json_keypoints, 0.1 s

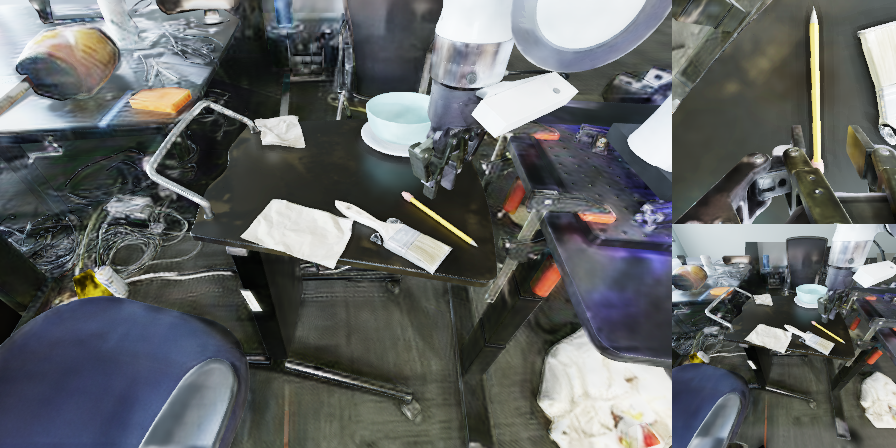R 333 33 66, -3 1 -100, 75 66 -1, 37. Camera 439 463 386, 10 -71 -70, -99 -13 -1
{"arm": {"points": [336.5, 31.6, 185.4, 311.6, 14.5, 65.9, 354.3, 51.9, 65.1]}}

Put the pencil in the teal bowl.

{"arm": {"points": [334.4, 37.8, 172.6, 312.3, 18.3, 52.8, 353.9, 56.8, 52.3]}}
